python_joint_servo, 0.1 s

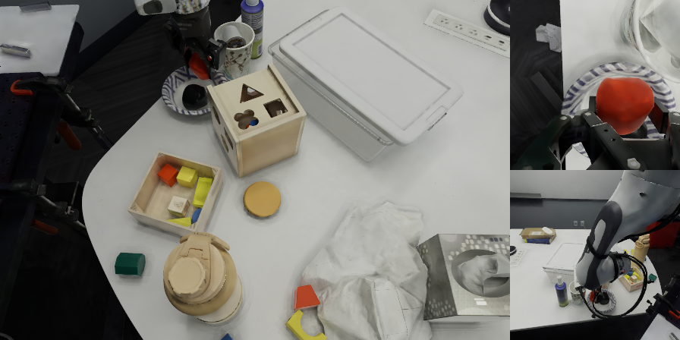R joints 53 45 -18 -127 54 165 110, 438 217 69, 0 0 -100, 83 -56 0, 59. Camera 530 -327 612, 2 46 -89, 100 -6 0
arm.servo_j([0.917, 0.790, -0.322, -2.213, 0.939, 2.872, 1.916])
arm.gripper.move(0.059)

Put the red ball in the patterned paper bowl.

arm.servo_j([0.879, 0.844, -0.277, -2.188, 0.969, 2.911, 1.886])
arm.gripper.move(0.019)
